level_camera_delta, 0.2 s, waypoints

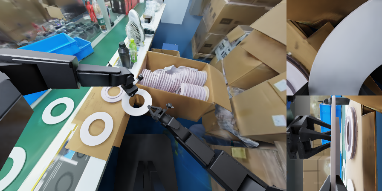R 38 467 186, -75 1 66, 0 100 -1, 4. L -86 465 287, 0 100 0, 64 0 -77, 50. Base. Camera 543, 0 87 50, 100 0 0

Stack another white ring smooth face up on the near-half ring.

R500500500500500500496 L500500500500500500458 B500500500
